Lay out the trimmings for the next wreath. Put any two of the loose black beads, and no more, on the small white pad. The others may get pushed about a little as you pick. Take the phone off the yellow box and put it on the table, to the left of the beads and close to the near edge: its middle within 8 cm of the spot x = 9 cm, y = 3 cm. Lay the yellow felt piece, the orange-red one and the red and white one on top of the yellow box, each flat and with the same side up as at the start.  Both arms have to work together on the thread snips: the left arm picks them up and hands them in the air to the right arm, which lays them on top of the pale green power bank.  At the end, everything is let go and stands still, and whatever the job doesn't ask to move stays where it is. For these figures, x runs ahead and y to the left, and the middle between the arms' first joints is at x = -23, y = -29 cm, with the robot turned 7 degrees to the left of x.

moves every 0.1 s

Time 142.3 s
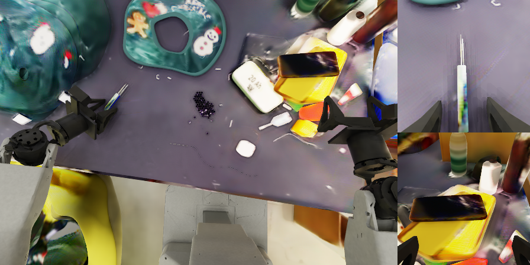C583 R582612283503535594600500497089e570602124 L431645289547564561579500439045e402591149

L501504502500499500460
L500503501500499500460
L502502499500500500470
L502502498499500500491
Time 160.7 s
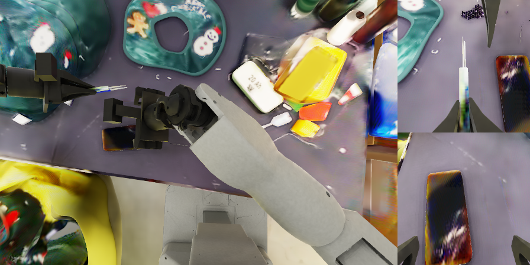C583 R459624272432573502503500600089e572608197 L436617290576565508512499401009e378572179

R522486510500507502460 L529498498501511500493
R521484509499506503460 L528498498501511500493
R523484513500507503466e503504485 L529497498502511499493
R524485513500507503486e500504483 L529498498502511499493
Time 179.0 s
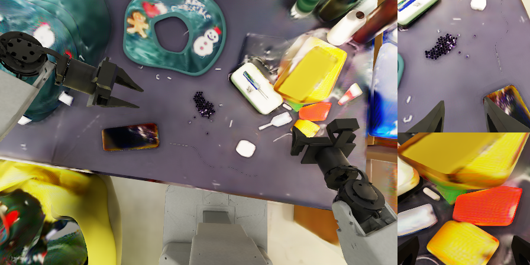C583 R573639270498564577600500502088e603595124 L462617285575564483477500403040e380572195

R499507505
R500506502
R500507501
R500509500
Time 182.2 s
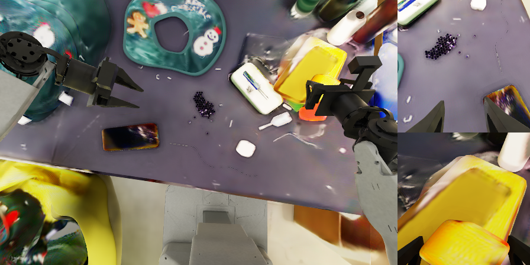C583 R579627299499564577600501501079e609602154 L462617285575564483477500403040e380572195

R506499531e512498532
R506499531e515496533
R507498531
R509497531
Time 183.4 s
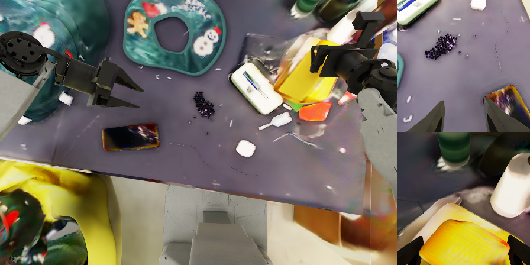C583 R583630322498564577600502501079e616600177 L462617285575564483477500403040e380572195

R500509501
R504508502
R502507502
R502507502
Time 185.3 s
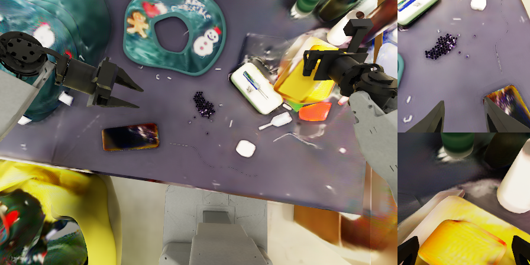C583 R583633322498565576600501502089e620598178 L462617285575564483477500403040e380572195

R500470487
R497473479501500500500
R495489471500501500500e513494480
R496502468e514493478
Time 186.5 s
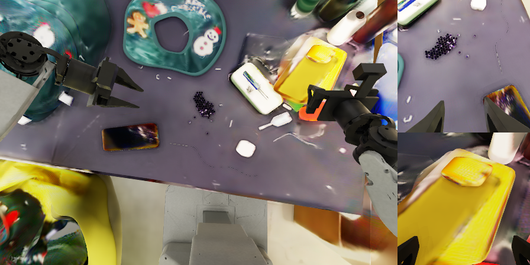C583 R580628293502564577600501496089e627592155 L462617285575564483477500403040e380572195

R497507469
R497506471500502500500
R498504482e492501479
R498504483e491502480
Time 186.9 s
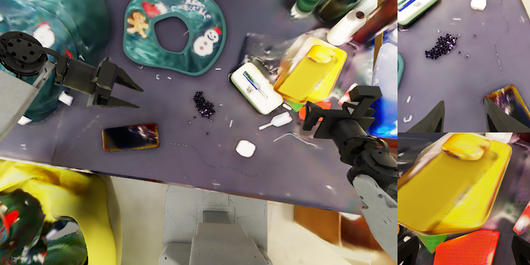C583 R580630284505564577600500493089e627591146 L462617285575564483477500403040e380572195

R498502483
R495503481500501501500
R497504487
R497503490
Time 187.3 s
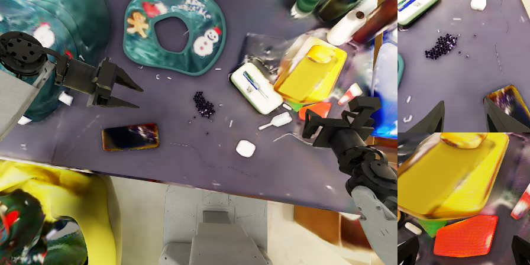C583 R580631279506564576600501492089e625591141 L462617285575564483477500403040e380572195

R498501492
R498501491e491502488
R499502490e490502486
R497504489
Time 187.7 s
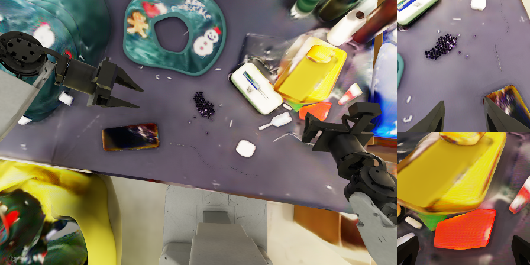C583 R579632276506564577600501492089e623591137 L462617285575564483477500403040e380572195

R496503490499501500500
R498501493
R498500496
R498500498
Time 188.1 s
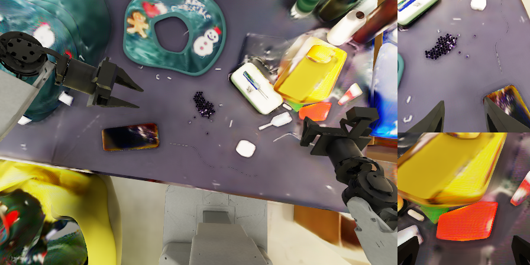C583 R579632274507564576600500491089e622590135 L462617285575564483477500403040e380572195

R498500499
hold
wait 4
R501506507
R502513514
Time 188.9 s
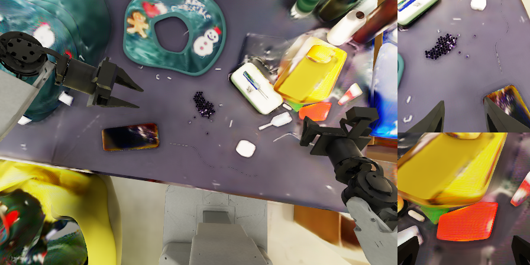C583 R579633275507564576600500491089e622591136 L462617285575564483477500403040e380572195

R503516518
R503516516
R501513512
R501508507
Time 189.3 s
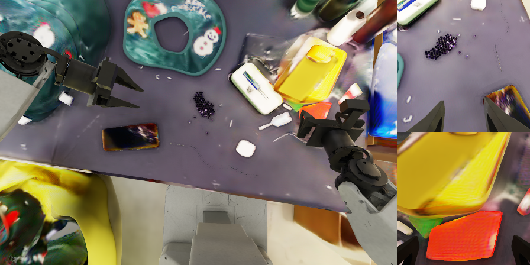C583 R580638280507564576600500491089e621593140 L462617285575564483477500403040e380572195

R501507504
R501507502
R500509502
R500509502
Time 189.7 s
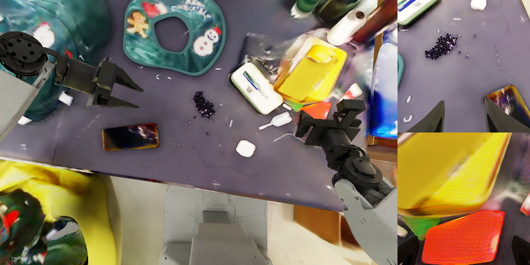C583 R580641281507564576600500491089e620594141 L462617285575564483477500403040e380572195

R500508503
R500508503
R500506502
R500503501500500501477
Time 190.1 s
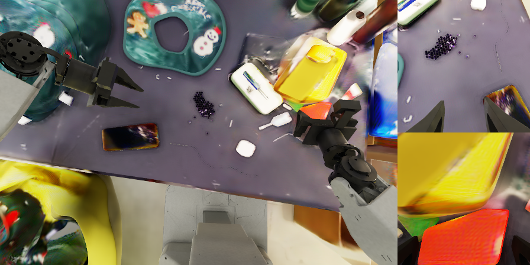C583 R580644281507564576600500491084e620594141 L462617285575564483477500403040e380572195

R500501501501499501477
R500501501500500500487
R502501501e497501499
hold
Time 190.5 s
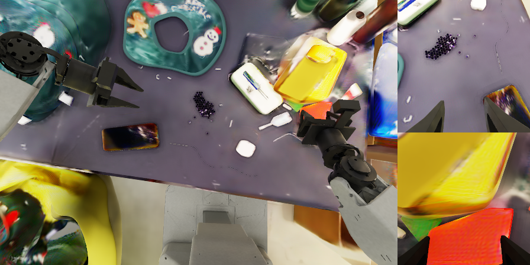C583 R579644281506564577600501491066e620594141 L462617285575564483477500403040e380572195

hold
hold
hold
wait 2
R500501499500500500523
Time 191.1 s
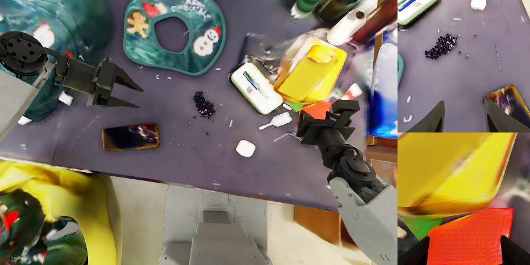C583 R579644281506564577600501491070e619595141 L462617285575564483477500403040e380572195

R500500499500500500523
R500500500500500500514
hold
hold
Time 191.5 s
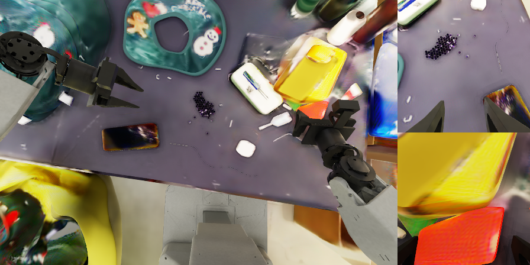C583 R579644281506564577600501491088e619595141 L462617285575564483477500403040e380572195

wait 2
R501503500
R502506500
R502506500
R503504499500500500478
R502501500500500500478
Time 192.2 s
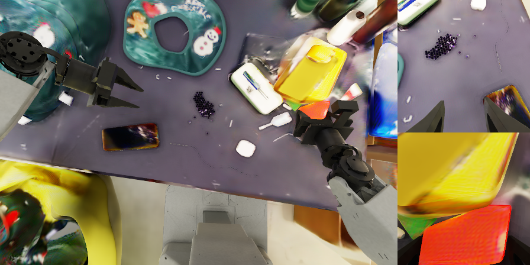C583 R579645282505563577600502492074e619595141 L462617285575564483477500403040e380572195

R502501499500500499487
hold
hold
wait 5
R500494499500500500495
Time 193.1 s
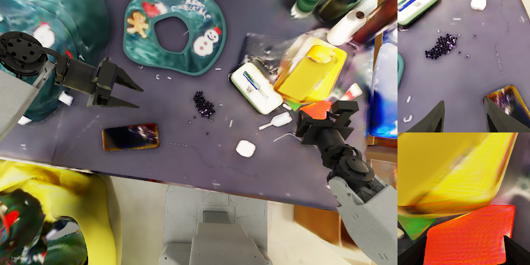C583 R580645282506563577600501492069e619594141 L462617285575564483477500403040e380572195

R500487497500500500505
R498483496
R498479497
R498485500
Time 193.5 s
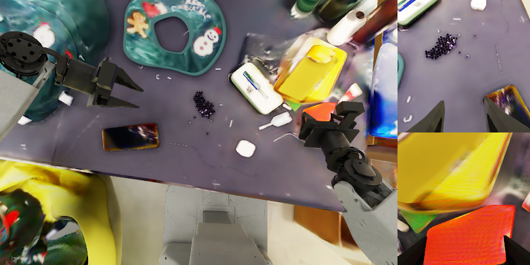C583 R580640280506564577600500491069e620594140 L462617285575564483477500403040e380572195

R498492501
R497497501
R497498501
R498498501
R498498502
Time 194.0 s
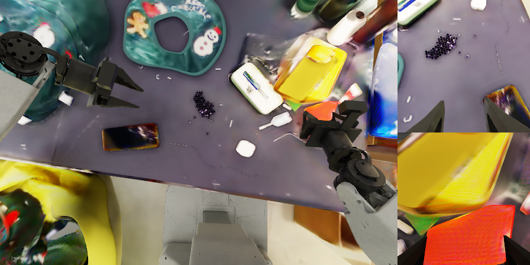C583 R580639280506564577600501492069e620593139 L462617285575564483477500403040e380572195

R498498501
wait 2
R500487500
R500474500
R494467508501494500500
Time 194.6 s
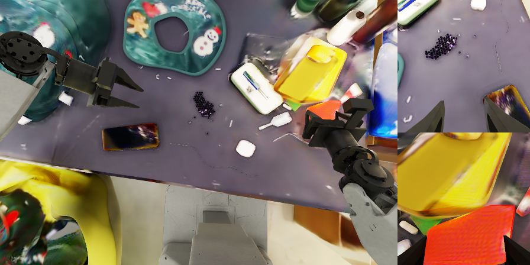C583 R579634280505564577600501493069e622593140 L462617285575564483477500403040e380572195

R488469516501487500500
R487480524501482500500
R488489528501482499500
R490496529501482498500
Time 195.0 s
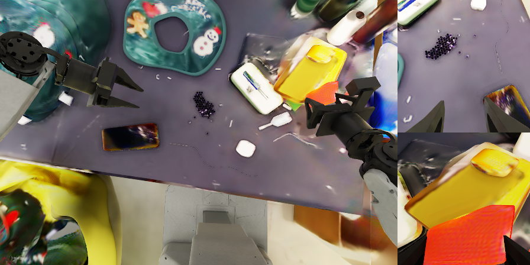C583 R574627288486563576599502516069e631589151 L462617285575564483477500403040e380572195

R488499528501481499500
R489498528501481499500
R492497530501483498500
R498495522502490498500
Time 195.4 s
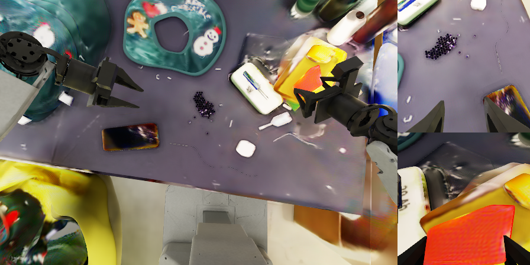C583 R568627298467564570591503541069e638585165 L462617285575564483477500403040e380572195

R497498519502492499500
R493506513500490499500
R490508513500489499500e506493525
R500499514502495499500
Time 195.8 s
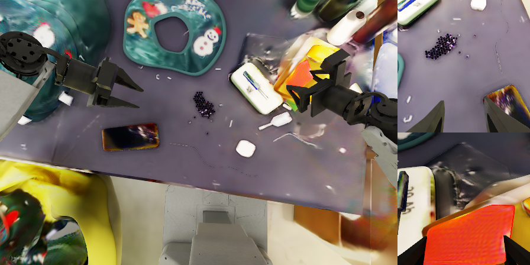C583 R563630301458565564585503553069e640583172 L462617285575564483477500403040e380572195

R503499511
R503505506
R501509503500499499500
R499509500
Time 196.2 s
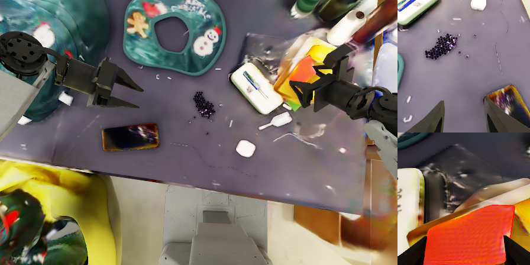C583 R566632303459564565585501553069e641583174 L462617285575564483477500403040e380572195

R498508501
R499506503501499500500
R499505503
R499503501
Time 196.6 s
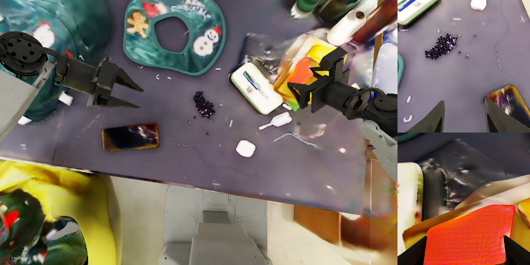C583 R566634304459564564584501554069e641583175 L462617285575564483477500403040e380572195

R498501501
R498500501
hold
hold
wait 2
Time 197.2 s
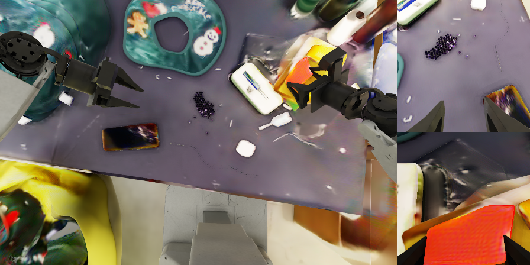C583 R565634304459564565584500554069e640583175 L462617285575564483477500403040e380572195

hold
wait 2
R500500500500500500518
R500499500500500500518
R500500500500500500513
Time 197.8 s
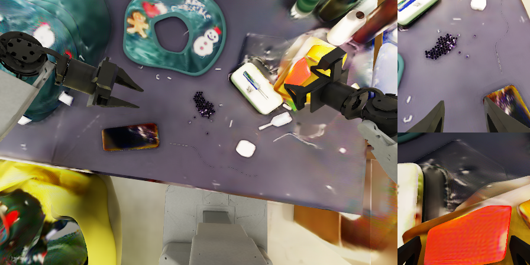C583 R565634304459564565584500554085e640583175 L462617285575564483477500403040e380572195

hold
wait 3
R502488498
R503475497
R511472493500506500500
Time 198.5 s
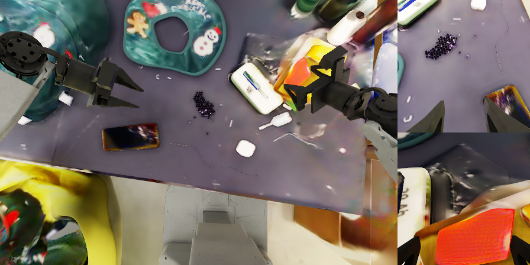C583 R565629303458564565585501553086e641583174 L462617285575564483477500403040e380572195

R522473493500512500500
R526491488498516499500
R523505484497517500500
R521512483496518501500
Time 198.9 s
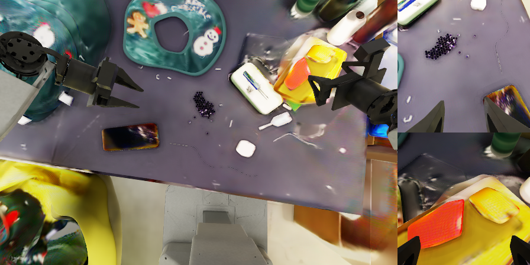C583 R578623302477564573595499531086e641583166 L462617285575564483477500403040e380572195

R520513485496518501500
R520511487497518501472e487511479
R522508490498518501472e487510482
R523507491498518501483
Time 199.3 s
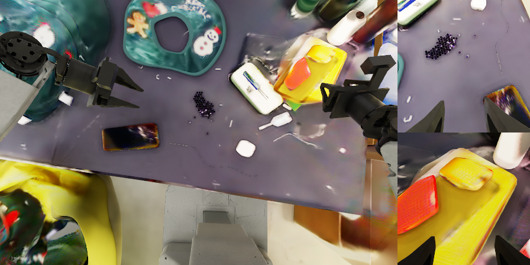C583 R587628297495567574600500506056e634588158 L462617285575564483477500403040e380572195

R526506493499519500500
R521509490499518502500
R519510489498518502500
R510508491498511502500
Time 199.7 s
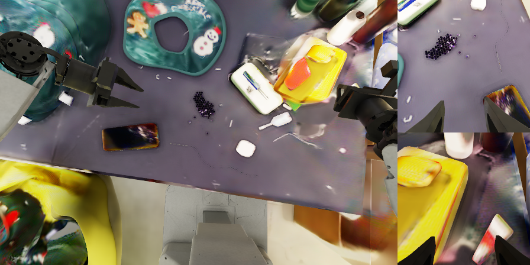C583 R596630294514568572598500481057e626593153 L462617285575564483477500403040e380572195

R508506494499509502500
R514504495499511501500
R519503496499512500500
R506504496499506502500
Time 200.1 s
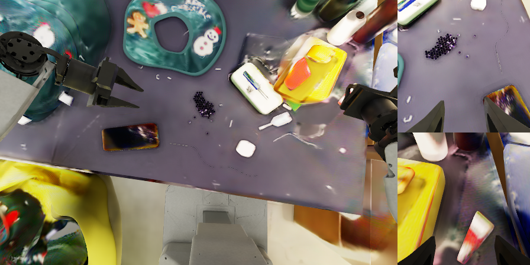C583 R602629293524567570595500468057e619597151 L462617285575564483477500403040e380572195

R505505496499505501500e477511492
R508505495499506500500e473513492
R506506495499507501500
R505505495499506501500
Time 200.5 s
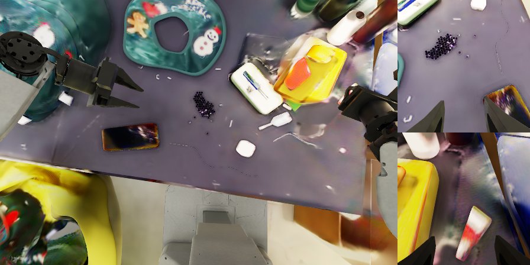C583 R603631291527568568592502461057e611601149 L462617285575564483477500403040e380572195

R508503497499505500500
R509503497499505500500e477509496
R508503497499505500500e474510496
R500504497499503501500
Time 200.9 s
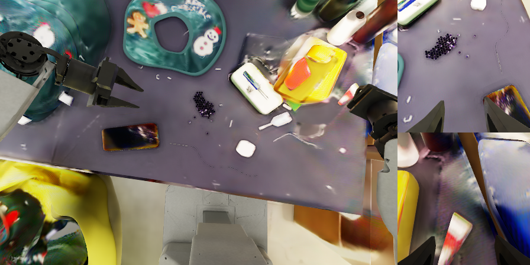C583 R608631291534568565589501454057e605603149 L462617285575564483477500403040e380572195

R495505497
R500502498
R501501498
R502501499
R502501499
hold
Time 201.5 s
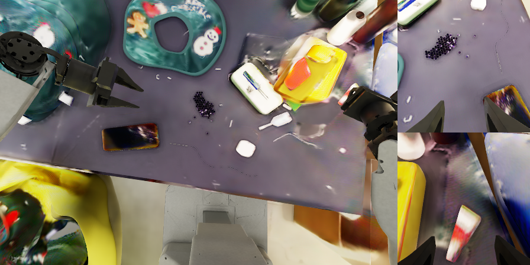C583 R606632290532569565589501455057e604604148 L462617285575564483477500403040e380572195

hold
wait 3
R503508506
R505515511
R507519513
